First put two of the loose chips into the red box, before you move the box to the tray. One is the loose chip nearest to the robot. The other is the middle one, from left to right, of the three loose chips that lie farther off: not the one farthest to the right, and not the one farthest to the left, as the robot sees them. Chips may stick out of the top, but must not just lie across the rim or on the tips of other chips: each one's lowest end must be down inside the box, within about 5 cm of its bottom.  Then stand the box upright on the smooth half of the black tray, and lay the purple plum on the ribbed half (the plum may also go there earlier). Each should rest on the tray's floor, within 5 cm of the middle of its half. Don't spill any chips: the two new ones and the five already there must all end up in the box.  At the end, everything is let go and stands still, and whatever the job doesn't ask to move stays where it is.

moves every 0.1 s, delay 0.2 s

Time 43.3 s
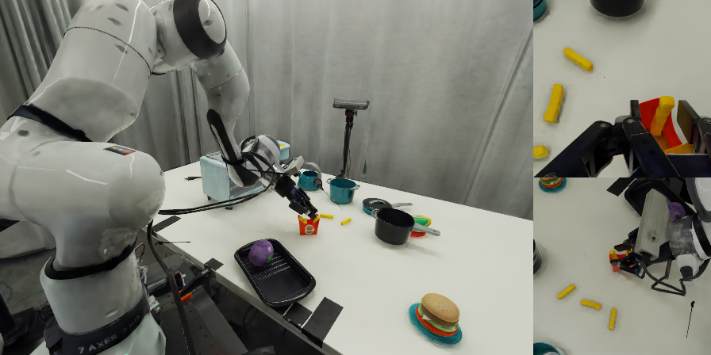C522 R543609437573564477473497404039e456479383

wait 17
R498496498
R497493497
R496486498
R495481498
R495476503500501501500
R495472507500501501500
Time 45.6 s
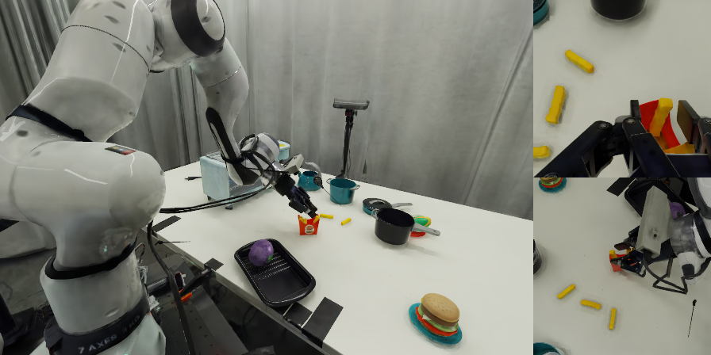C522 R542607437573565478473498404039e455477382

R498478519500502503500
R500486530499502504500
R501493528498502504500
R506505533498502504493
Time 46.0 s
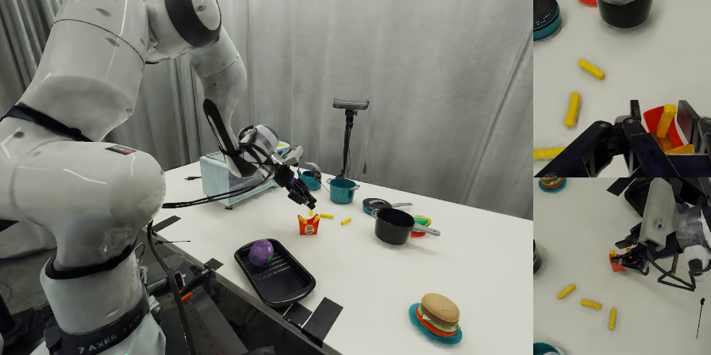C522 R541599443572567481473502404039e455475380

R511516537498502505493
R513521535498502505495
R517529537497502504500
R518533536497502504500
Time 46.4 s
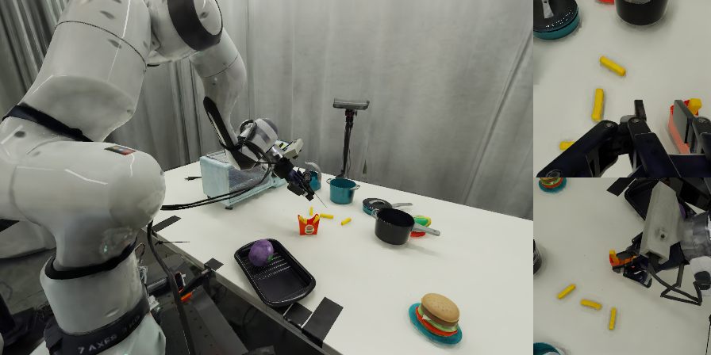C522 R542598451570569482472503404031e456478382

R516533534497502504500
R515534529497502504500
R514532523497502503500
R512530518497502503500
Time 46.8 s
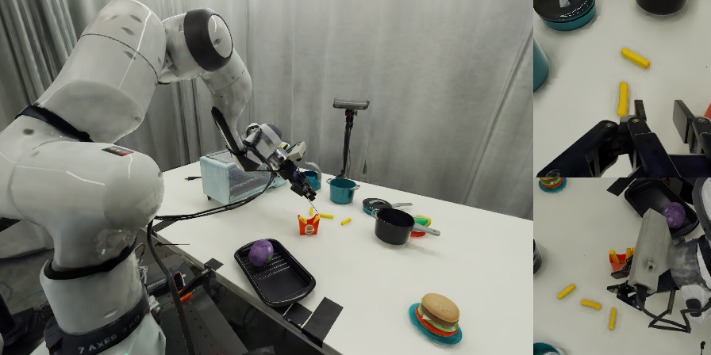C522 R546605460569570482471503404031e459487388

R510527514497502503500
R508524512497501503500
R507519509497501503500
R506518506497501503500
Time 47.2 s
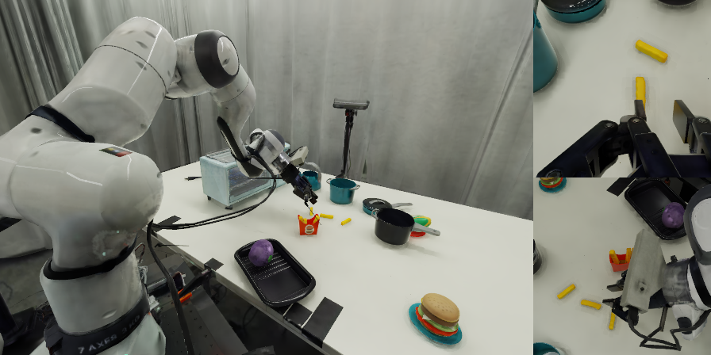C522 R548610464570569482471504404031e461493391

R505518504497502504500
R505519502497502504500
R505520502497502504500
R504519501497502504500
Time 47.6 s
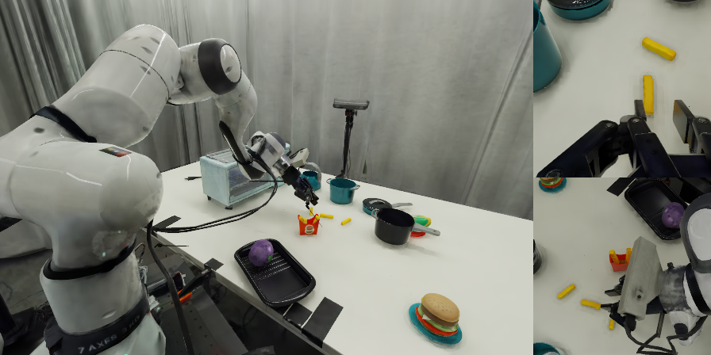C522 R550612465570569482471504404031e462496392

R503517501497501504500
R502514501497501504500
R501512502497501504500
R501512502497501504500
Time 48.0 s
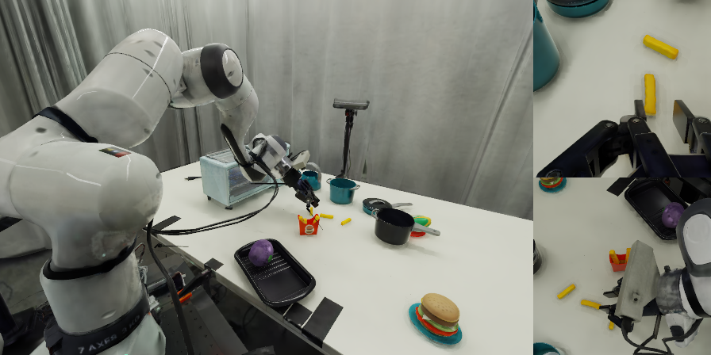C522 R550614465570569481471503404031e462498392

R501512501497501504500
R502510501497501503500
R502507501
R501503501
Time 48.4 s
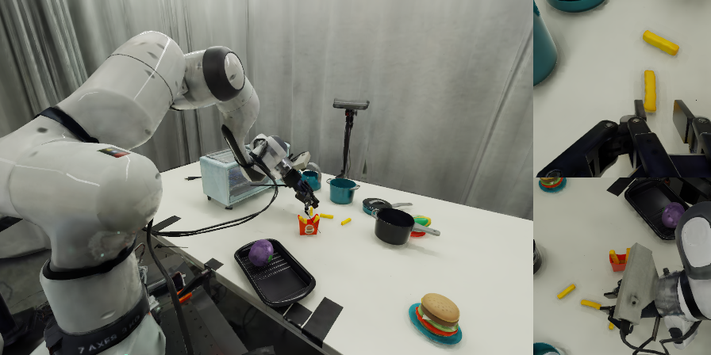C522 R550616465568570480470501405031e463499393

hold
R499499501
R499498500
R499498499
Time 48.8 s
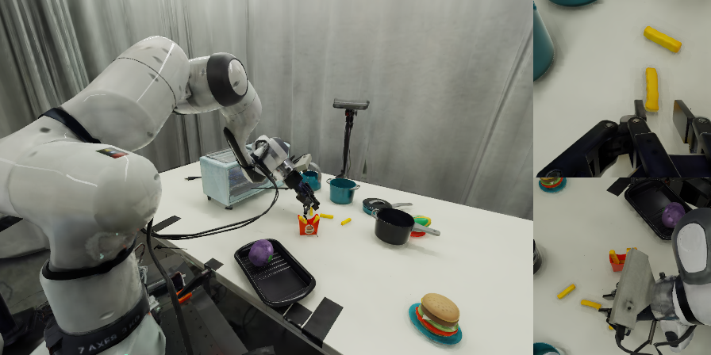C522 R551617466567571479470500405031e464501393

R499499499
R499499498
R499499498
R499499498
R499499498
R499499498
R503505497
R506511495500501500500
R507511495
R510514496
R511514498
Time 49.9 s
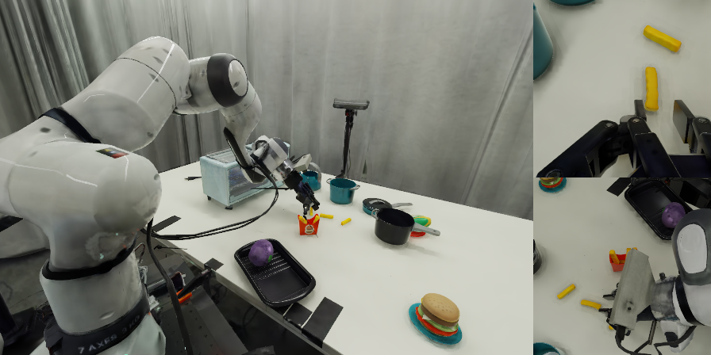C522 R551618465567571478470499405031e465502393

R512514500
R511512503
R511511505
R511511506
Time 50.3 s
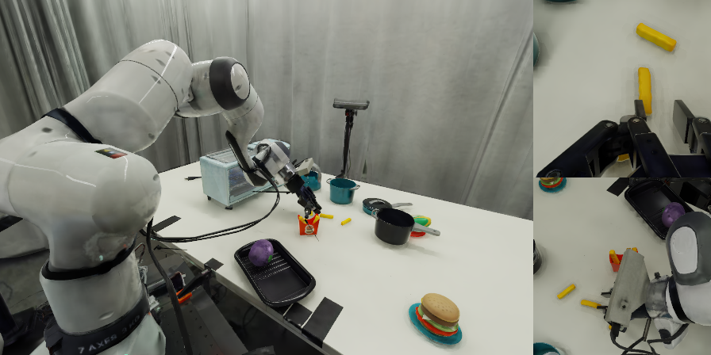C522 R552621462566571476469497405031e466504393

R511510506503500499500
R510510506503499499500
R510510507503499499500
R509509507503499499500
